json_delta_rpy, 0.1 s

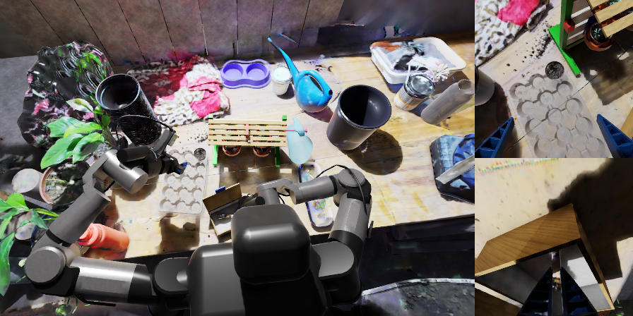R 233 36 34, 5 40 -92, -99 11 0, 8. L 420 237 249, 48 -32 -82, -55 -83 0, 90. Camera 19 30 1137, 39 -2 -92, -9 -100 -2

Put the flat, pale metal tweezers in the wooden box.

{"right": {"position": {"x": 1.0, "y": -1.0, "z": 0.1}, "rotation": {"roll": -0.1, "pitch": -0.1, "yaw": -0.2}, "grip": 0.00}}
